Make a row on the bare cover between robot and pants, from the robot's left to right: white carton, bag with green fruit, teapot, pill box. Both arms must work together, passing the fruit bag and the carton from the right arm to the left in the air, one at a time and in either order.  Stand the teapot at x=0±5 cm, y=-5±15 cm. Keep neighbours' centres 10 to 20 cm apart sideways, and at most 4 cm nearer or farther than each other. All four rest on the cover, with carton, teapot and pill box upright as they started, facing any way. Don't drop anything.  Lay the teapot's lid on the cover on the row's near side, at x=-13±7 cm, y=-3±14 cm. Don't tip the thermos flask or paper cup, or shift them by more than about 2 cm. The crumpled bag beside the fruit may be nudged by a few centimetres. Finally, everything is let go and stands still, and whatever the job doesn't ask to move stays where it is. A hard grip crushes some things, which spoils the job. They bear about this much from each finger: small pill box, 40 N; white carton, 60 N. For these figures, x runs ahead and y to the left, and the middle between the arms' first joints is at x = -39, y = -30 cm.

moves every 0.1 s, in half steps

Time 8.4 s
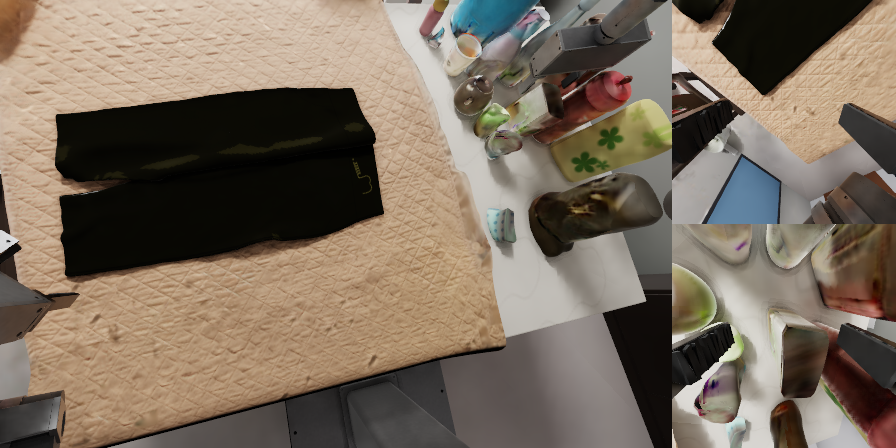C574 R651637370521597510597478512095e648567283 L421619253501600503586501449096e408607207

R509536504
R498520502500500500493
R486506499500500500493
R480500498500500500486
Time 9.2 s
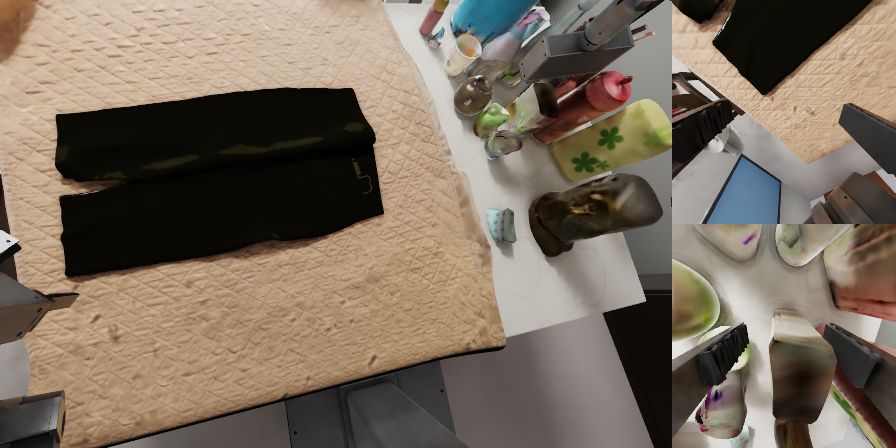C574 R648641370521597510597478512065e650567284 L421619253501600503586501449096e408607207

R500500500500502500486
R500498500500500500486
R500498500500500500486
R500500500500500500486
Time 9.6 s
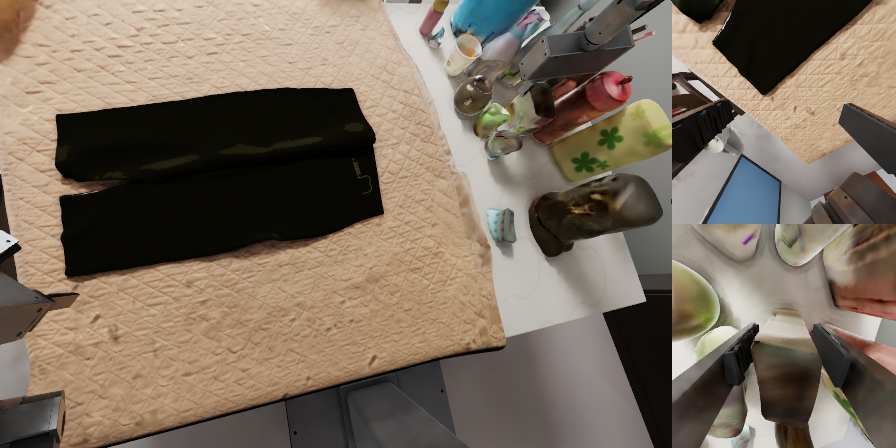C574 R648641370521597510597477512046e651567284 L421619253501600503586501449096e408607207

R500500500500500500486
R500500500500500500486
R500500500500500500486
R500500500500500500493
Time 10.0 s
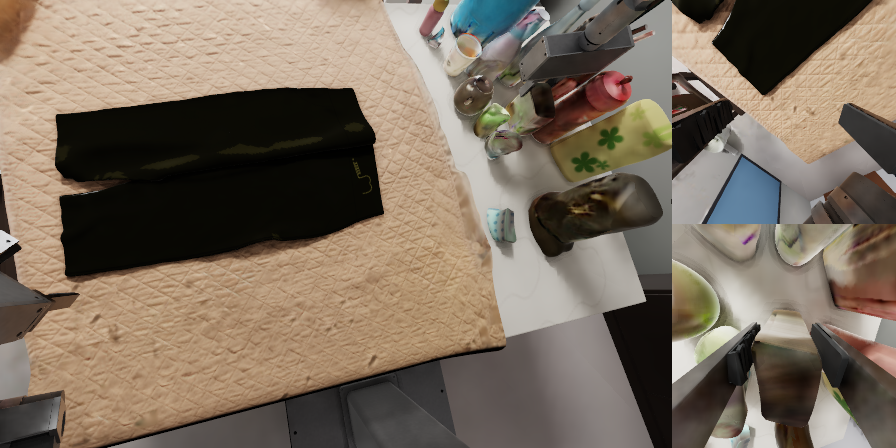C574 R648641370521597510597477512045e650567284 L421619253501600503586501449096e408607207

R496488499500500500493 L522498512502504498484
R494476499500500500493 L547494523505508495484
R490460498 L578490539508512491494
R486450497 L600490551512516490500e528488534
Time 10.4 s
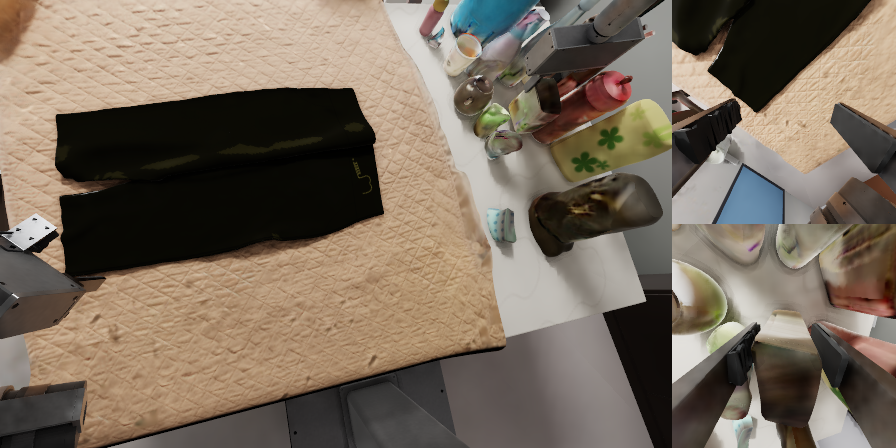C574 R646634369521597510597478511045e648565283 L433617260506600507582499443081e414607212

R485442495504500501490 L612488555512518490500e526486535
R487440492508500501490 L610486553512518492500
R479436482510500502490 L614486556512520490500
R474432477512502502490 L614488556512520490500
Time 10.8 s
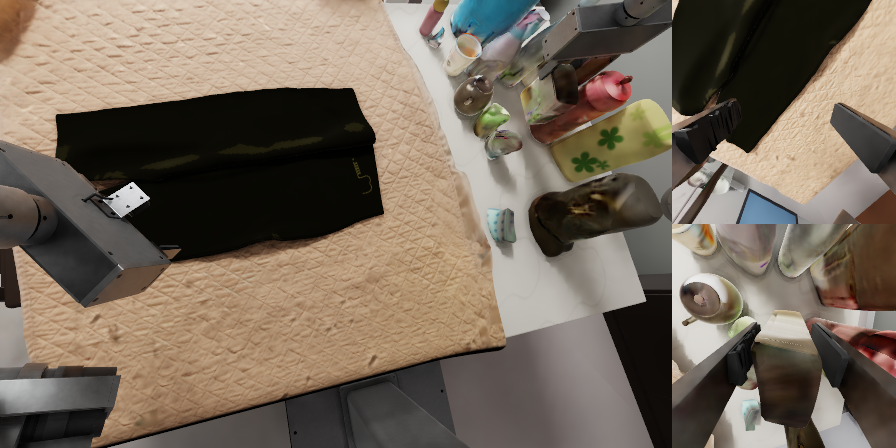C574 R643620367520597516597478509045e639566278 L458615272515598515573499432081e423605220

R460446464509514506490 L614488554512518488500
R450462450506526509490 L617488550512516488500
R447480447506530511490 L620490545512512488500
R445496447504532511490e472522464 L621492541513512486500
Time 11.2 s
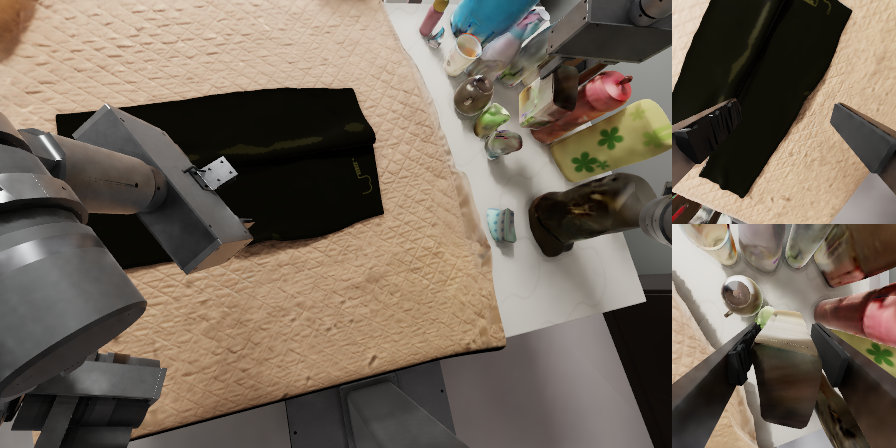C574 R633613357517597517598485489045e629567270 L483612283526594522565500424081e435604225

R445504445502534511490e480522468 L622496535511508486500
R449504448502534511490 L623498529511506484500
R445504445500534510490 L625500527511506484500
R447504445500532510490 L623500527511506484500
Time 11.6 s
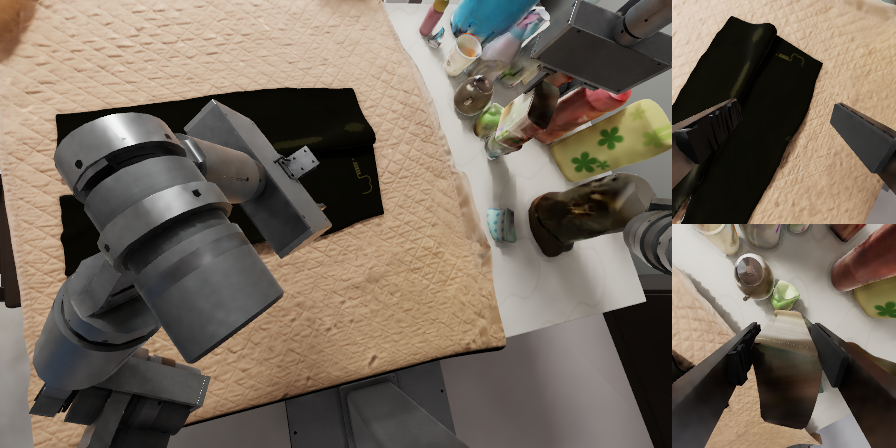C574 R622614345513598514593493463045e624570262 L510611290539587529562499421081e448604225

R447504445502532513490e484524465 L625500529511504484500
R445506445502534513490e488528467 L625500529511504484500e567506490
R451506448502534509490 L625500527513506484500
R447504445502534511490 L626500525513506484500
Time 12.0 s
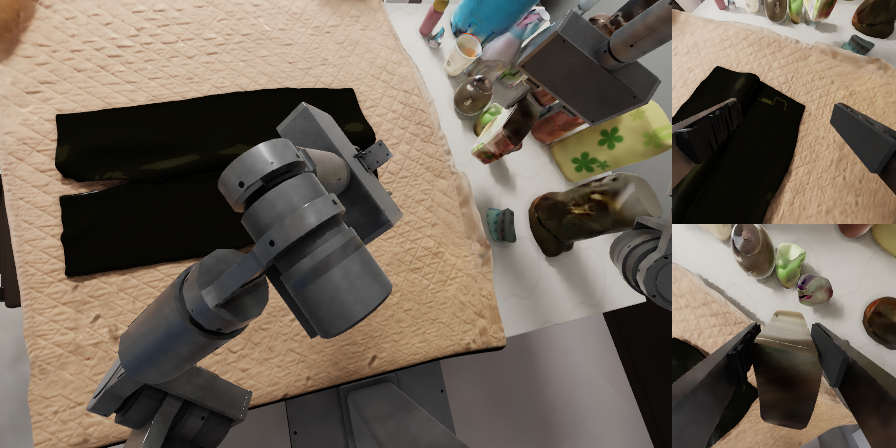C574 R610615334508599513580502440045e620574254 L537611297551578536559499419081e461605223

R447504445502534513490 L624500525511506486500
R447504447502532511490e494526468 L623500527511506486500
R453504455501528508490e504532478 L617498526511504486500
R468506464501524506490 L613498525511504486500
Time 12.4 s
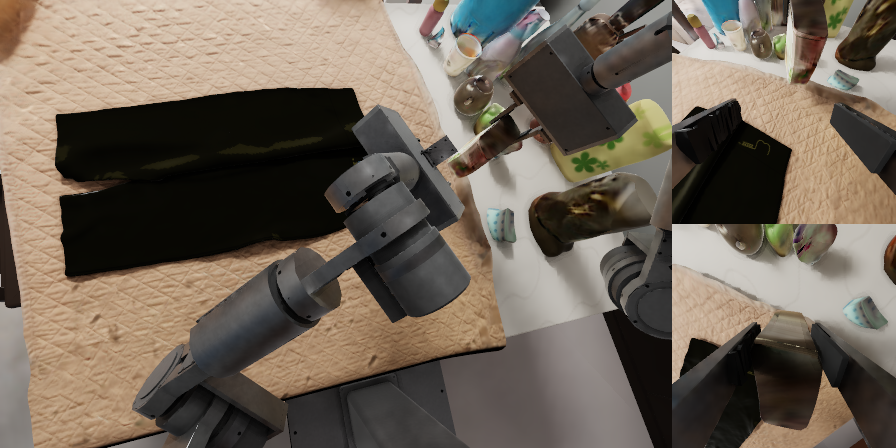C574 R600615324503599513563508423045e617578247 L563611303560569541556500417081e473604222

R474502473501516506490 L586500518508504489500
R481502480501510504490 L557502511505504493500
R492502490500506502490e513518506 L530500505
R497502495e516516513 L508500501e493496507
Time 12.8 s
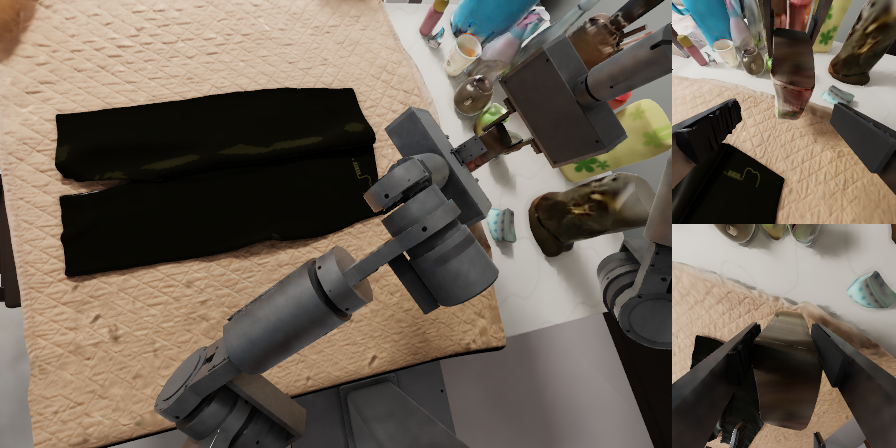C574 R596616320501599513557510419045e617580244 L573611305564564541554500416081e478603222

R506502503 Le490496508
hold
hold
hold
L518518511
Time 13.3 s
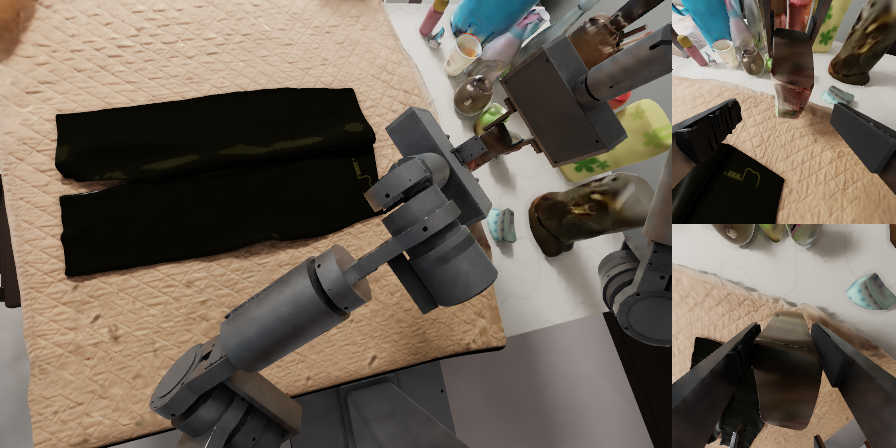C574 R597616320501599513557509419045e617580245 L574611306564564542554500416081e478602222

L539534521
L550544528
L553548530
L542540524e515474517
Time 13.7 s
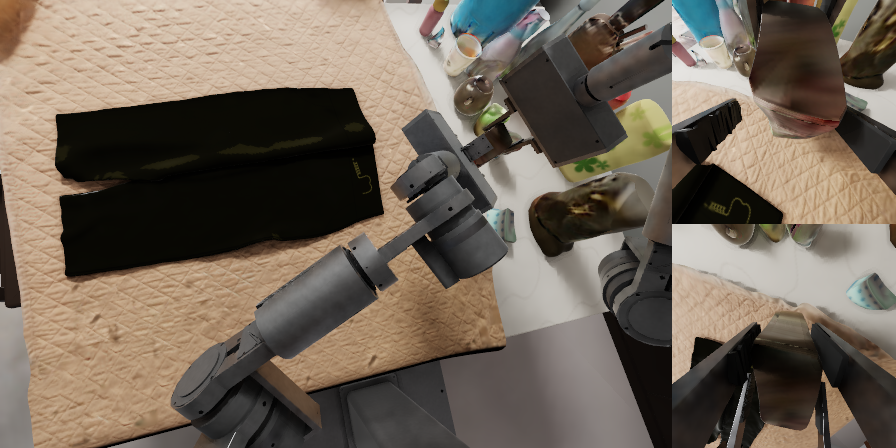C574 R597616320501599513557509419045e617580245 L584620312565564541554500416081e483598223

L533530518e507476520
L514518513500498502494
L504506503500500500494
L500500500500500500488
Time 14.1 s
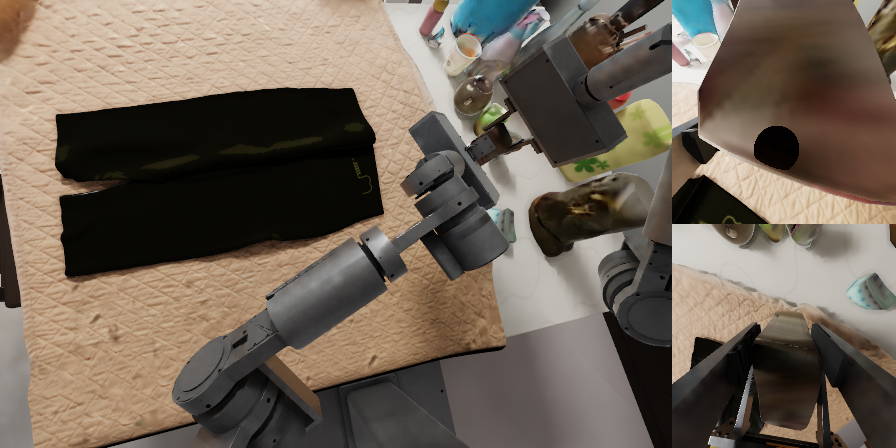C574 R597616320501599513557509419045e617580245 L587624313564564542554500416072e484596225

L500500502500500500488e493496507
L502500500500500500488e493496507
L498502502500500500488
L500500500500500500488
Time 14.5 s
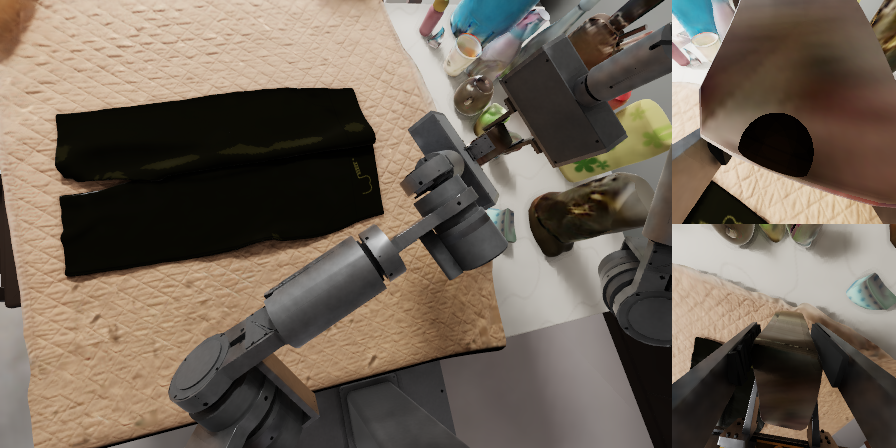C574 R597616320501599513557509419045e617580245 L587624314564564542554500416054e483595226

L500500500500500500488
L500500500500500500488
L500500500500500500488
L500500500500500500488
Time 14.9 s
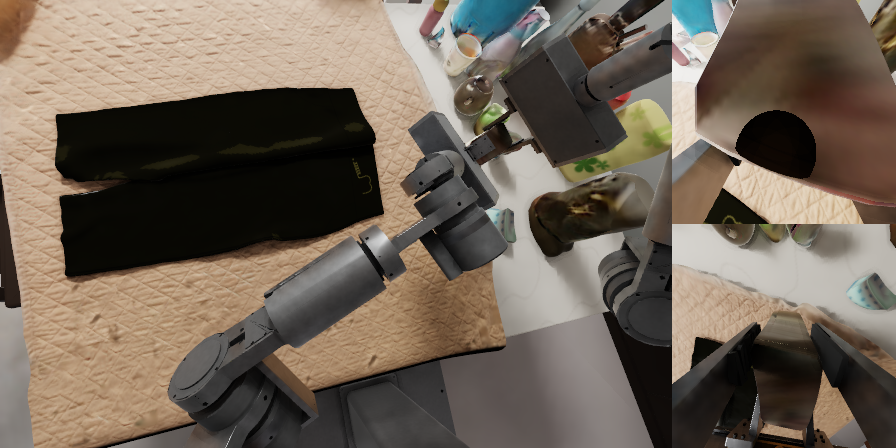C574 R597616320501599513557510419045e617580245 L588624314564564542554500416043e483595226

L500500500500500500494
R500498500500500500522 L500500500500500500494
R500498500500500500522 L500500500500500500494
R500498500500500500509 L500500500500500500504
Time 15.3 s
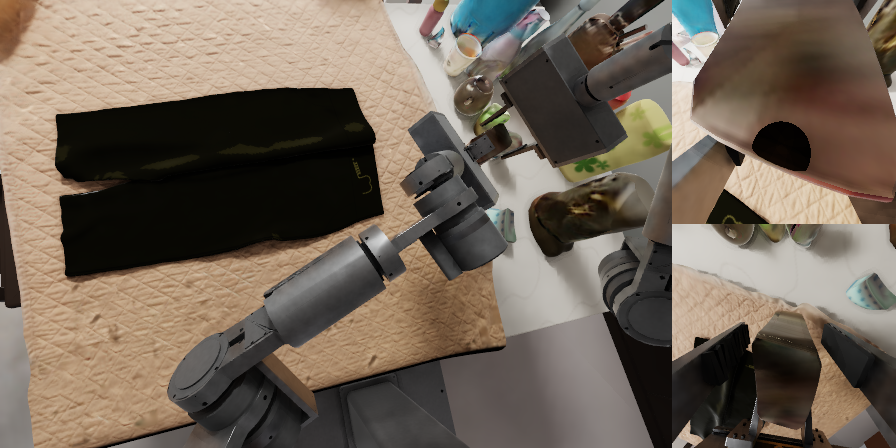C574 R597616320502599513557509419066e618581246 L587624314564564542554500416042e482595226

Re523518520
R506482503502494498509e529518532 L480500486e465512504
R517466509503488496509 L459500470e443528498
R515468509503468496500 L423506453500504500500
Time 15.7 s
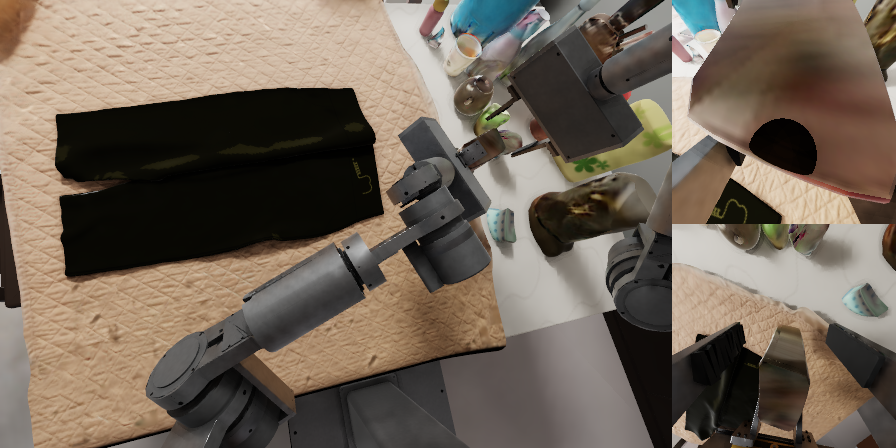C574 R599611321502599514565509424075e621582250 L581623309565564541554500416042e474599226

R514476513505452497500 L401508441500506500500
R514486513505448495521e537522531 L389512443500510500500
R514492511505446493521e541524532 L386514446500514500500
R516498513505446493506 L381514450500514500500
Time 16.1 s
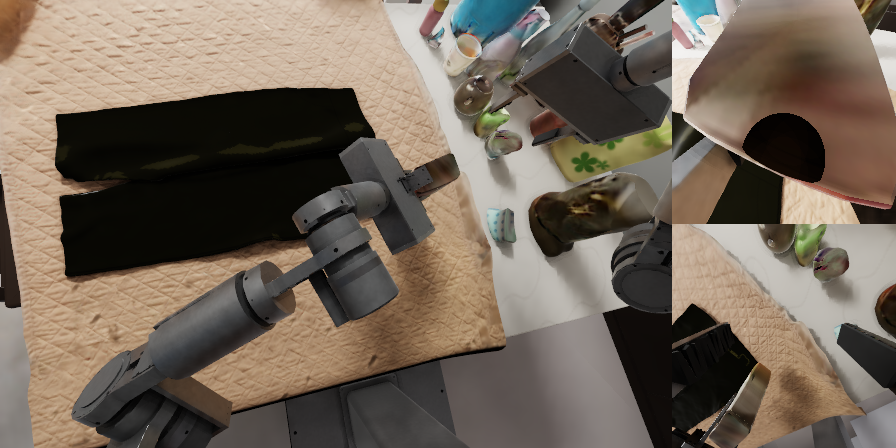C574 R602608324499598518590509456096e627585255 L558625296568564535546500411041e452609219

R512500510505446495500 L381516450500514500500
R513502508505446495500 L381516450500516500504
R513506508505446493500 L379516449500516500500
R513506508505446493500 L379514449500514502500e402510449
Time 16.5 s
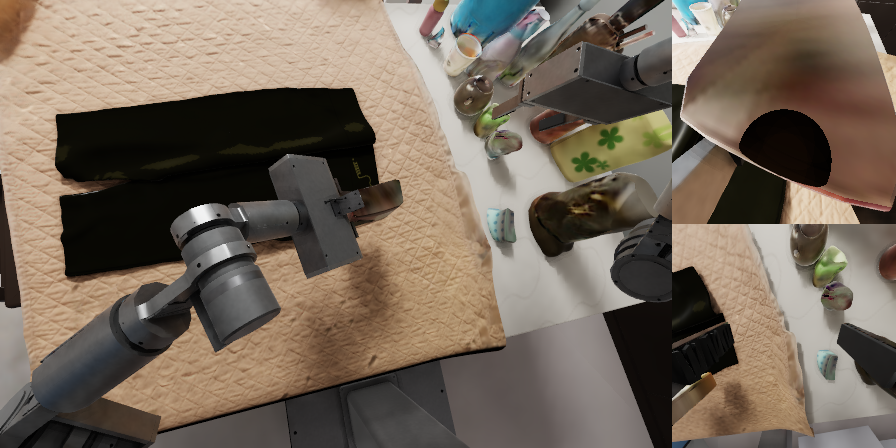C574 R604608327495597522600506497096e633589258 L533628285572564526534500406041e428612210

R513506508503446492500 L381514450500514502500e408506446
R513506508503448492500 L383514450500516500500
R513506506503450494500 L381514450500516500500
R509506504503464496500 L381514450500516500500
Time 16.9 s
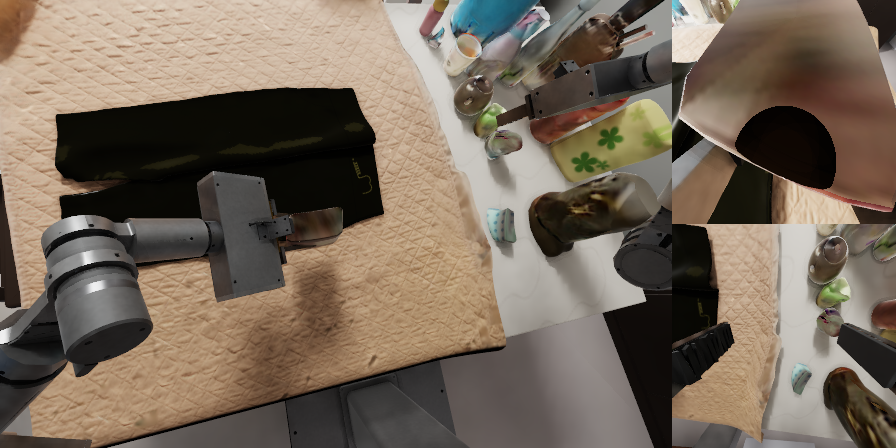C574 R606609329491597523594501534096e639591262 L508631274575564517522500402041e409611199

R506506501501476496500 L379514449500514500500
R503506496498486498500 L379514449500514500500e428484438
R501504494 L382514448500516502500e436482439
R501502494e497502495 L384514448498516500500
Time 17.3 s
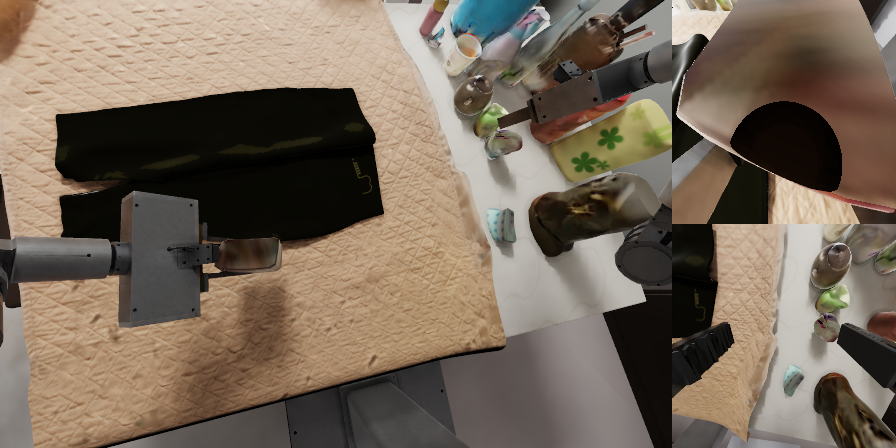C574 R607609330490597522591500541096e641592263 L483634262576564507509500400041e392607186

R499502496e495502495 L381516450500514500500
R497504493 L384526448500510500500
R501502496 L388534447498508500500
L407540452
